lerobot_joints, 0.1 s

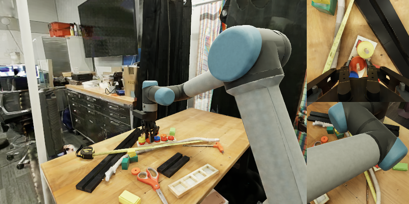R joints -194 -65 90 -114 -87 -98, 650 -10 37, 0 5 -100, 99 -11 -1, 33. Camera 80 514 437, 69 -68 -25, -70 -71 -2
{"j1.pos": -193.9, "j2.pos": -64.7, "j3.pos": 89.6, "j4.pos": -114.1, "j5.pos": -87.1, "j6.pos": -97.6, "grip.pos": 39}

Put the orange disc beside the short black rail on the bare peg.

{"j1.pos": -193.9, "j2.pos": -64.5, "j3.pos": 89.8, "j4.pos": -114.5, "j5.pos": -87.2, "j6.pos": -97.5, "grip.pos": 0}
